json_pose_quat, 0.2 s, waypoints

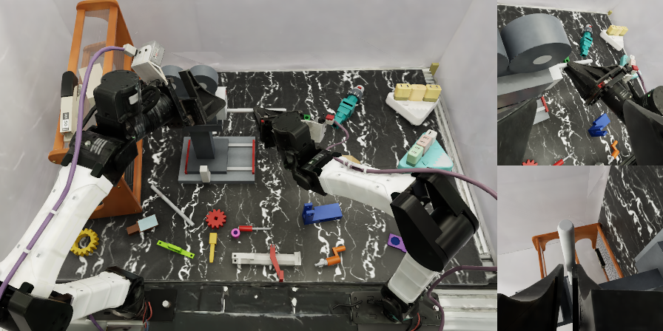R 411 4 208, 94 22 -28, -28 -1 -96, 9. L 327 119 347, 79 -55 -26, -36 -77 53, 88. Camera -172 -4 921, 52 4 -85, 2 -100 -4
{"right": {"position": [0.411, 0.004, 0.208], "rotation": [0.481, -0.612, 0.514, -0.360], "gripper": 0.009}, "left": {"position": [0.327, 0.119, 0.347], "rotation": [0.341, 0.793, -0.010, 0.505], "gripper": 0.088}}

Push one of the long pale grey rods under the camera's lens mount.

{"right": {"position": [0.409, 0.026, 0.207], "rotation": [0.496, -0.617, 0.506, -0.343], "gripper": 0.000}, "left": {"position": [0.328, 0.119, 0.348], "rotation": [0.338, 0.792, -0.011, 0.508]}}
